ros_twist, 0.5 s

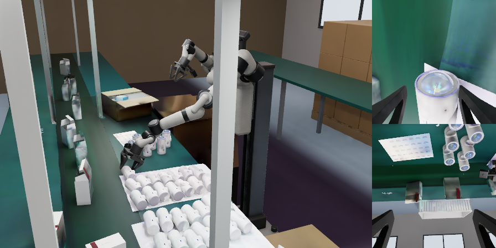R 281 -248 385, 58 2 -81, 0 100 3, 89. L 644 112 38, 51 6 -86, -86 -8 -51, 59. Camera 905 1708 853, -32 -88 -34, -94 34 0

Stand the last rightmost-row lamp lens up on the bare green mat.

right_twist: {linear: {x: 0.000, y: 0.000, z: 0.000}, angular: {x: 0.00, y: 0.00, z: 0.00}}
right_gripper: {position: 0.089}
left_twist: {linear: {x: 0.001, y: 0.002, z: 0.002}, angular: {x: 0.00, y: -0.01, z: 0.00}}
left_gripper: {position: 0.034}
